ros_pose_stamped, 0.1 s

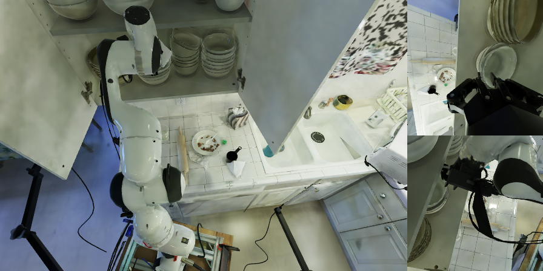R 616 187 624, 45 22 -87, 78 39 50, 28. Camera -55 -175 1165, 55 11 -83, 20 -98 0
pose: {position: {x: 0.6160, y: 0.1873, z: 0.6237}, orientation: {x: 0.509, y: 0.821, z: 0.217, w: 0.137}}
gripper: {position: 0.0280}

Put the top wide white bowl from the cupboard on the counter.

pose: {position: {x: 0.6243, y: 0.1896, z: 0.6112}, orientation: {x: 0.510, y: 0.821, z: 0.218, w: 0.137}}
gripper: {position: 0.0193}
